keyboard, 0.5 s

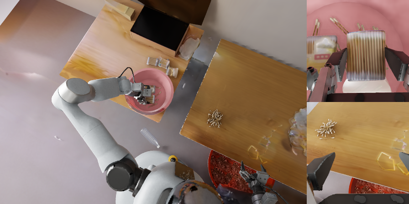R 508 1118 -44, 15 60 79, 98 0 -18, 98. L -30 1275 349, 50 87 -3, -6 0 -100, 58. Camera 1314, -1 97 25, 100 1 0

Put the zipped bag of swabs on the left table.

L> a17 r47 w49 q5 x22
